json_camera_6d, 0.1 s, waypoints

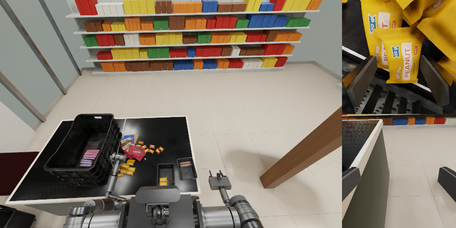R 376 493 1199, -2 -40 92, 100 -1 1, 80. L -514 513 1311, -24 62 74, 48 74 -46, 45. Camera 1312, -1 -70 -71
{"right": {"position": [0.376, 0.493, 1.199], "rotation": [-0.006, -0.915, -0.402, 1.000, -0.013, 0.014], "gripper": 0.080}, "left": {"position": [-0.514, 0.513, 1.311], "rotation": [0.842, -0.246, 0.481, 0.483, 0.742, -0.465], "gripper": 0.045}}

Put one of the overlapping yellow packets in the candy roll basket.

{"right": {"position": [0.376, 0.493, 1.199], "rotation": [-0.006, -0.916, -0.401, 1.000, -0.013, 0.015], "gripper": 0.080}, "left": {"position": [-0.514, 0.517, 1.313], "rotation": [0.842, -0.245, 0.480, 0.482, 0.741, -0.468], "gripper": 0.036}}
